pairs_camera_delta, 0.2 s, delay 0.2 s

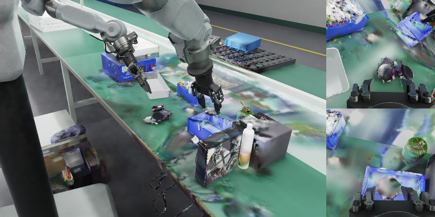R 156 4 907, 27 68 68, 72 33 -61, 54. L -59 -71 1097, 51 85 -13, -18 -4 -98, 59. Camera 530, 0 -88 -47

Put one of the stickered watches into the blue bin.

R: position x=+3 y=+3 z=+0 rotation rx=-0.5 ry=+2.7 rz=+1.9 grip=-20 | L: position x=+3 y=+1 z=+0 rotation rx=+1.9 ry=-0.1 rz=-0.1 grip=-1
